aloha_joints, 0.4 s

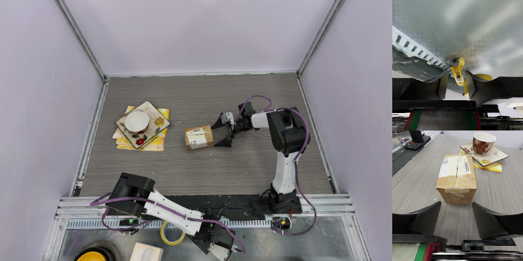R joints 14 115 59 -12 -76 -74, 312 -63 45, -16 96 -21, 98 18 9, 87. L joints -109 107 68 -49 0 20, -87 19 13, -1 -2 -100, -77 64 -1, 47. Camera -178 -1 944, 50 3 -86, -1 -100 -3
[-1.904, 1.874, 1.179, -0.853, -0.004, 0.352, 0.54, 0.244, 2.010, 1.025, -0.217, -1.334, -1.288, 1.00]

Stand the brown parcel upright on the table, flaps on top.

[-1.905, 1.860, 1.195, -0.903, 0.005, 0.351, 0.54, 0.244, 2.010, 1.025, -0.217, -1.334, -1.288, 1.00]
